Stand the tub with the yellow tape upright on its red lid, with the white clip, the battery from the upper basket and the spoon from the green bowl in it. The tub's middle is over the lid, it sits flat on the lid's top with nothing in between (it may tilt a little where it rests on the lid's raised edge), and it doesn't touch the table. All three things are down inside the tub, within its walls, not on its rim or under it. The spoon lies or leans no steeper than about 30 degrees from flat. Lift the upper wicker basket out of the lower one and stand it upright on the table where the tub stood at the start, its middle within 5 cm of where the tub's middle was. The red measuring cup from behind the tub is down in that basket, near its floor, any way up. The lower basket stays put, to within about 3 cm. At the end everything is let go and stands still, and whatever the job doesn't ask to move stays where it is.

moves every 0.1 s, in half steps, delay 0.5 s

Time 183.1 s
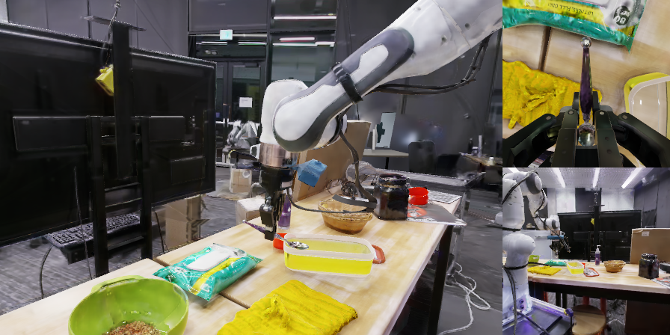C510 R515572426496600505534496594015e604457357

R567502540494484489490
R576502546495482487490
R564502539496484489490
R567502544496482487490
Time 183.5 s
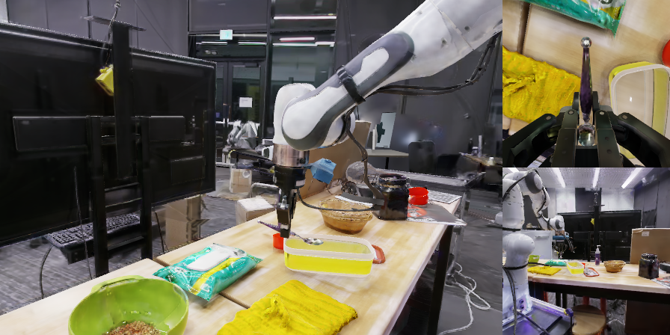C510 R524573433500600503529497596015e605457358

R568504546497482485490
R577506554495480485490
R562504547496484487490
R556524546495484487490
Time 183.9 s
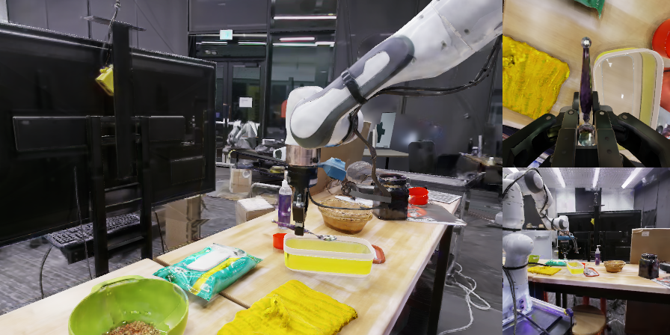C510 R535574440502600500525499597015e606457359

R550544545495484487490
R539548538495484487490
R524568531496486491490
R509578526497488493490
